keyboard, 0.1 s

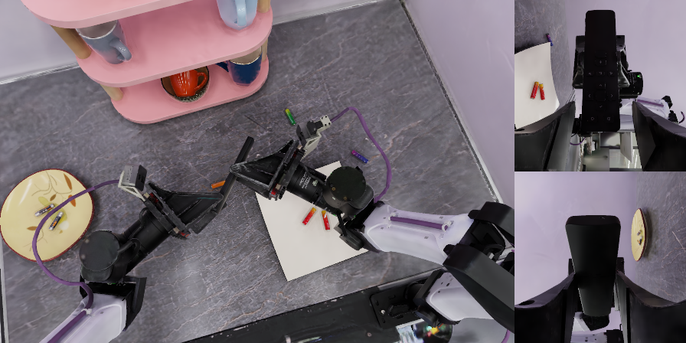R -27 575 168, -88 0 47, 0 100 0, 38. L -72 572 111, 73 0 69, 1 -100 -1, 59. Camera 746, 1 96 28, 100 -1 0

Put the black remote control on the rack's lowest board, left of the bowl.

R> x38
